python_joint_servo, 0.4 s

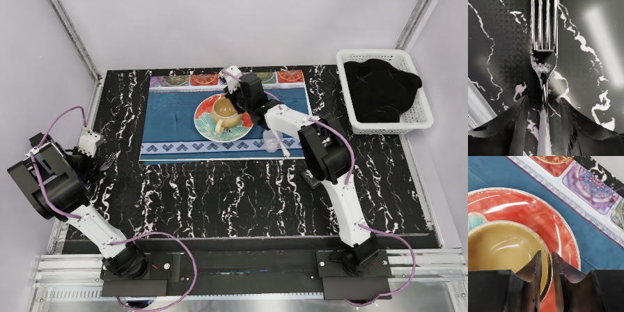R joints 31 133 98 7 -1 -13, 546 21 93, 75 48 -46, 61 -77 20, 8. L joints 40 107 62 -34 29 65, 300 489 20, 45 -25 -86, -46 -89 1, 30. Camera -196 4 982, 50 2 -87, -1 -100 -3
right.servo_j([0.543, 2.323, 1.715, 0.127, -0.021, -0.230])
right.gripper.move(0.008)
left.servo_j([0.706, 1.870, 1.089, -0.587, 0.501, 1.128])
left.gripper.move(0.030)

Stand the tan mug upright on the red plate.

right.servo_j([0.539, 2.330, 1.697, 0.188, -0.055, -0.234])
right.gripper.move(0.000)
